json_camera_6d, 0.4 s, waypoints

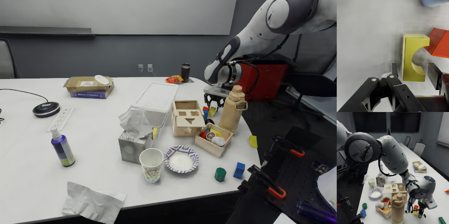R 278 -17 1069, -4 83 55, -90 -27 35, 49. Camera 609, 3 -82 -57
{"arm": {"position": [0.278, -0.017, 1.069], "rotation": [-0.444, 0.479, -0.757, -0.895, -0.271, 0.353], "gripper": 0.049}}

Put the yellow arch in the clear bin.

{"arm": {"position": [0.281, -0.025, 1.061], "rotation": [-0.446, 0.471, -0.761, -0.894, -0.271, 0.357], "gripper": 0.000}}
